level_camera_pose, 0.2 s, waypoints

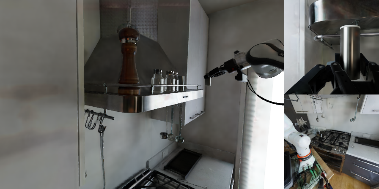R 403 -45 859, -65 42 64, -71 -3 -70, 32. Camera 837, 0 8 100, 100 -2 0
R601489465435542564429497430032

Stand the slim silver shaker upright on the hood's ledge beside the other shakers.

R599481465438541567427501432000
